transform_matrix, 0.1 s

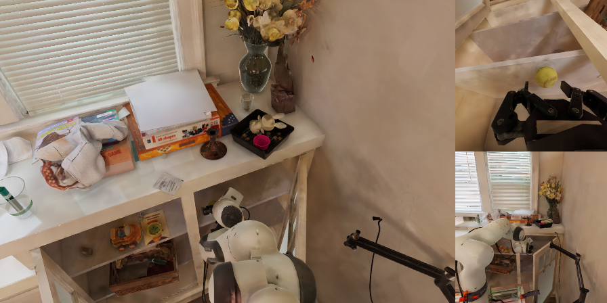R 721 -394 -323, 58 -25 -77, 40 91 0, 82. Camera 150 3 749, 54 -43 -72, -62 -79 0
matrix: -0.707 0.405 0.580 0.721 0.316 0.914 -0.253 -0.394 -0.632 0.005 -0.775 -0.323; gripper: 0.082

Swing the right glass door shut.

matrix: -0.761 0.429 0.487 0.659 0.362 0.903 -0.229 -0.372 -0.538 0.002 -0.843 -0.271; gripper: 0.069
